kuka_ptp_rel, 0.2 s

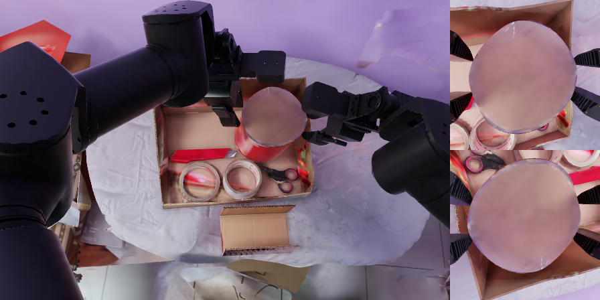R joints -26 -21 46 -101 41 56 67, 474 -76 122, 27 28 -92, 95 -22 22, 35. L joints -77 29 -103 -71 25 22 -53, 503 87 120, -6 -32 -94, -98 19 0, 38. Camera 156 193 850, 34 -10 -94, -4 -99 10

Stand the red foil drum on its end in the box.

R: PTP_REL {A1 0.07, A2 0.05, A3 -0.49, A4 1.40, A5 -0.73, A6 -1.35, A7 -0.89}
R: GRIP(34.7)
L: PTP_REL {A1 0.73, A2 -1.69, A3 0.01, A4 2.97, A5 -0.20, A6 -1.28, A7 -0.15}
L: GRIP(35.8)
